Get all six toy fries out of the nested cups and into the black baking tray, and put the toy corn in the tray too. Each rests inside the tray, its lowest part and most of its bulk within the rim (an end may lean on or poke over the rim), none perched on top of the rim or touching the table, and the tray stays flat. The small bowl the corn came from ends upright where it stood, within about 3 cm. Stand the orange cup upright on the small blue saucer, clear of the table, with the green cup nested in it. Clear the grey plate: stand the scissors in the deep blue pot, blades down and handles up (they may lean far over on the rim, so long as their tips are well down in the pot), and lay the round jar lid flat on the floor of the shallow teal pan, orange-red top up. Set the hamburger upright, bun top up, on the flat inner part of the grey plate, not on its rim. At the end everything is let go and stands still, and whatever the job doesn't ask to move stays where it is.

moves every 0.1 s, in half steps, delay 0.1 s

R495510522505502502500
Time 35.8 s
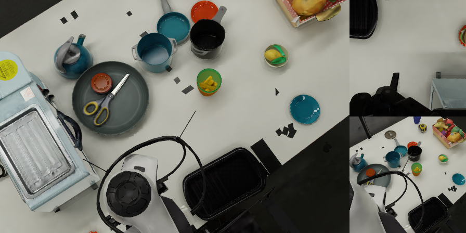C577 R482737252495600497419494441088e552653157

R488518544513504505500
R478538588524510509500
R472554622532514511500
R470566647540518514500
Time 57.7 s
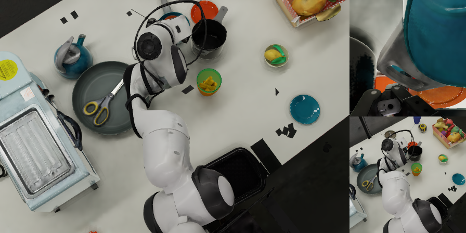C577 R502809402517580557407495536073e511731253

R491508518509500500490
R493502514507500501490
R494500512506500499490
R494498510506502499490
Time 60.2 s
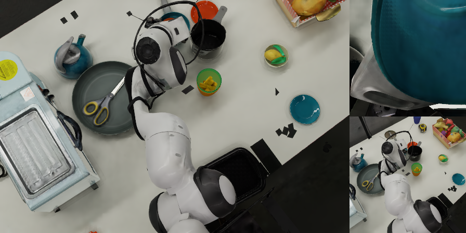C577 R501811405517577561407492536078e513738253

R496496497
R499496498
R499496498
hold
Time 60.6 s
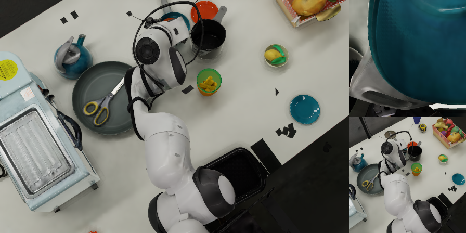C577 R500811405517577561407493536078e513737253

hold
hold
hold
hold
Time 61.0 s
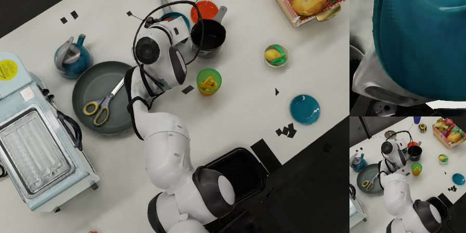C577 R500810404518578561407493536078e512736253

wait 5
R501478502
R501456502
R492424488495500503500
R481400474488500503500
R450398433476502509500
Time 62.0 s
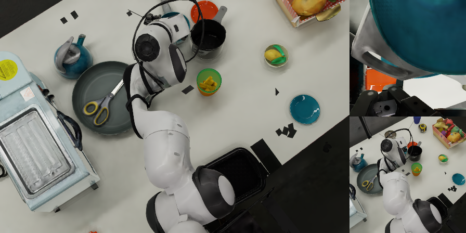C577 R500804405517577561407491537078e511731253

R425408394463506515500
R405430361452508521500
R397446345447508523500
R397466339445510524500
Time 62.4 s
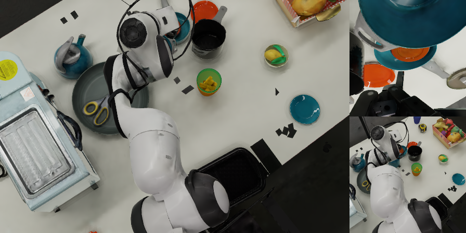C577 R488790394513586548409491541078e505714248

R400480342446512526500
R403498347446516526500
R404510353448518525500
R409520364449518522500
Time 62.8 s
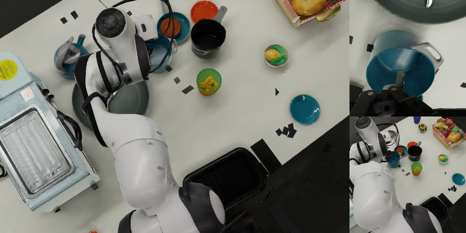C577 R471786370505597522412494547078e501702242

R412526376452516521500
R426526400460516519500
R436524422467514515500
R454516449475514512500
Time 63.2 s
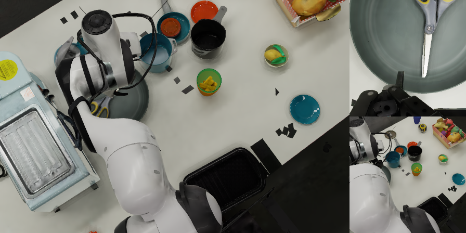C577 R457791350497600498415499552078e500700241

R467512467480512509500
R481506489488510508500
R490502507494508507500
R496502515498508505500
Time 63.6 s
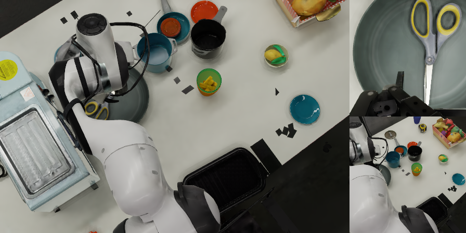C577 R451792342495599489416502554078e499700240

R499502516498508505500
R499502516498508505500
R499502516498508505500
R500502518500506504500
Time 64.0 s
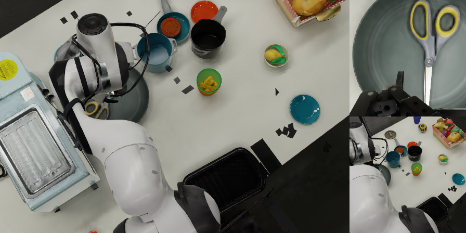C577 R451792341494599488417501556078e499700241

R500502518
R500500513
R497498508
R497498504
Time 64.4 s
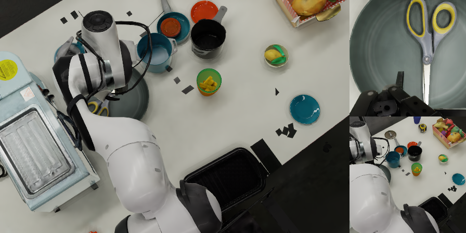C577 R451793343491599488418500557078e500702242

hold
hold
hold
hold
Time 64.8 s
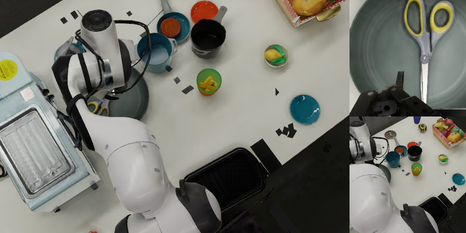C577 R451793344491599489418499557078e500702242

hold
hold
hold
hold
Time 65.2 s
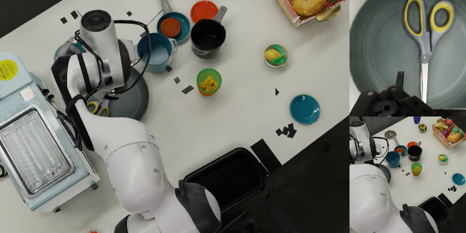C577 R451793344492599489418500557078e500702242

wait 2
R500520496500498500470
R499540494500498500470
R498570490500498500473
R494592492500496500482
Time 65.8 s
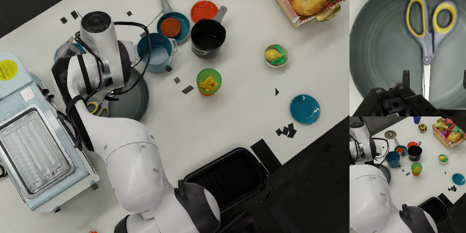C577 R451795343492599488418501557061e499703242

R492594493503496501491
R491584495504494503500
R490568498504494503500
R488552499503494505500
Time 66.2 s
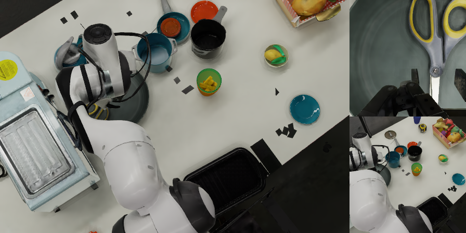C577 R451809341494599487418503557048e497708243

R489540501503496505500
R487534502503496505500
R488524503503496505500
R489514505503496505500
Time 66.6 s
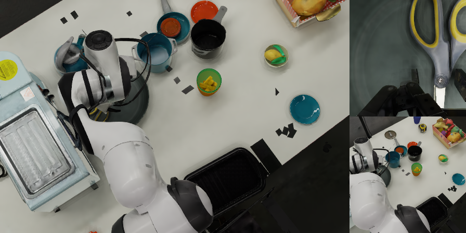C577 R451815340495599486418503557048e497711243

R490506507505496506500
R490500507505496506500
R490500507503496505500
R491500504503496505500
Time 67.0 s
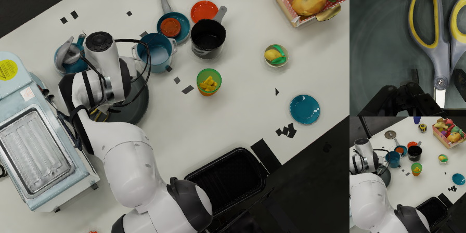C577 R451816340494599487418503557048e497711243

R493500503503496505500
hold
hold
R504498498
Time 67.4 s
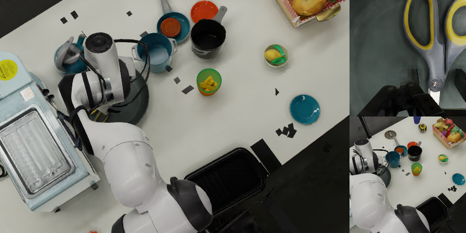C577 R449817341493599488417500556048e497711243

R504498498
R503498496
R503498496
R502498495
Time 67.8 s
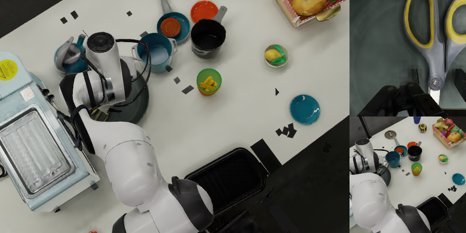C577 R449817341492599489417500556048e497711244

R502498495
hold
hold
hold
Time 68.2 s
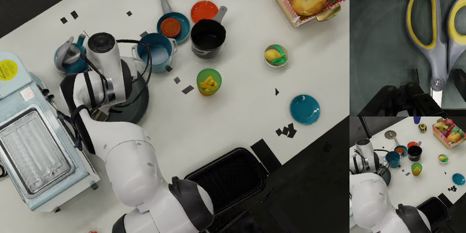C577 R450817341492599488417500556048e497710243

hold
hold
hold
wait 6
R502502504499500498460
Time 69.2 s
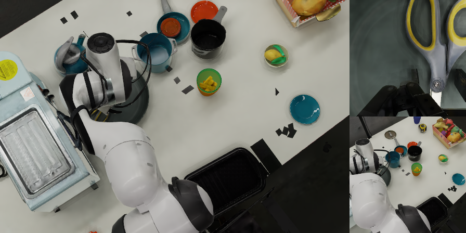C577 R449816340492599488417500556048e497710243

R502502504499500498460
R502502504499500498460
R501502502499500498464
R501502502499500498473
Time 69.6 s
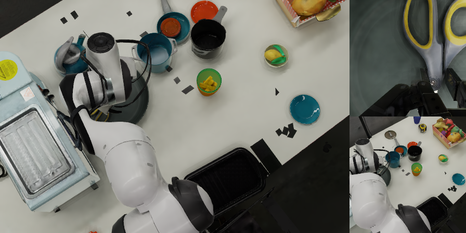C577 R450816340492599488417500556025e497710243

R501502502499500498477
R501482502499500498477
R501464502499500498477
R507420510502508504490
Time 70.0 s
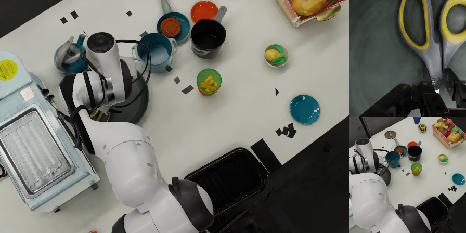C577 R450816340492599488417500556023e497709243

R512380516503514507490
R525348530504532518490
R535334536503546530490
R548342541500560542490
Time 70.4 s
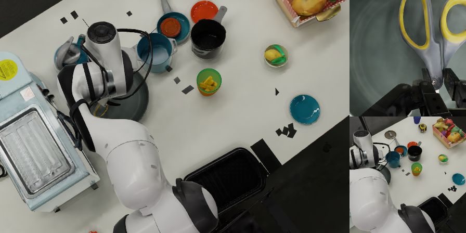C577 R451801346488599493421495562023e500704242

R555356547497566550490
R557386550494568554490
R552412553494570556490
R545440554488568559490
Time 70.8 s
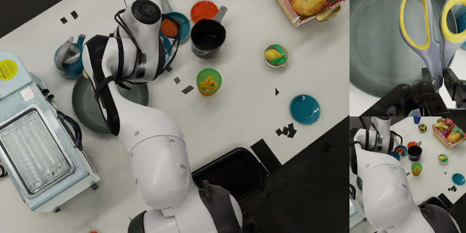C577 R460780356464593500447479582023e509693242

R540456556486568560490
R540470561480564560490
R542476564478562561490
R542484569475560563490
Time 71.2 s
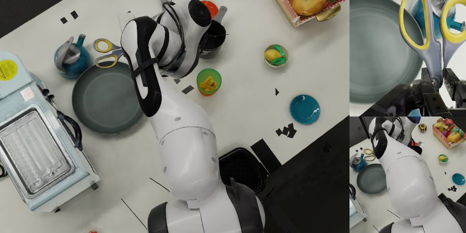C577 R468773366441580510483476595023e519691244

R542494573473556564490
R538502571473548559490
R531504569473540555490
R519500559477530544490
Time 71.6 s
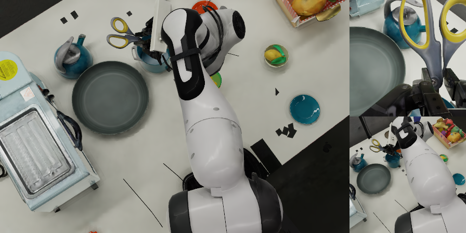C577 R475773374424562519514488598023e527695248

R511496550482522537490
R502490537490514525490
R495486527493510517490
R492484520496506511490
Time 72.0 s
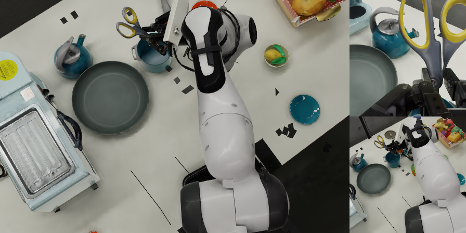C577 R479775379417552522524498597023e532701252

R492484515498504510490
R494486512497504508490
R496490511497504508490
R500494509496504506490
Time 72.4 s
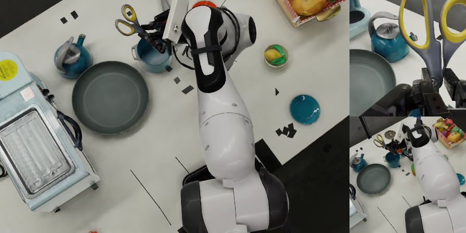C577 R478774380417550523526499597023e532702252

R501496506
R502498504
hold
hold
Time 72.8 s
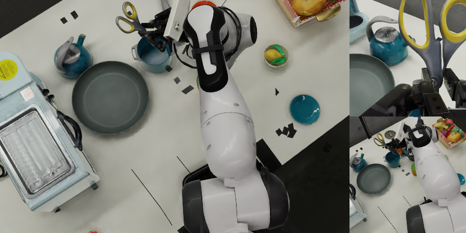C577 R478773381416549523527501596023e533703253

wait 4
R504518500500506500490
R507536501500512500490
R513566500501522497490
R520592499501530497490
